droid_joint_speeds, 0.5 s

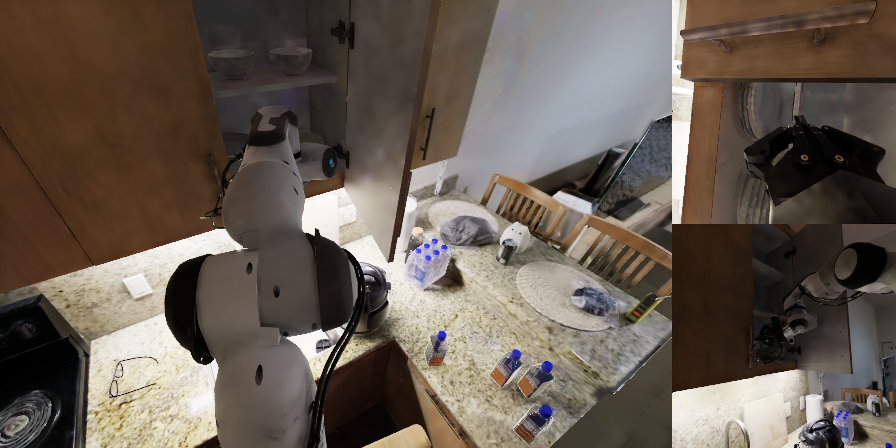R joints -8 15 -7 -93 91 136 -10, 804 -77 783, 84 48 -24, 21 11 97, 5. Camera -94 -19 1199, 73 -29 -62, -36 -93 1

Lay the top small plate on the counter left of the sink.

[-0.11, -0.37, -0.10, -0.44, 0.10, 0.19, -0.10, 1.00]
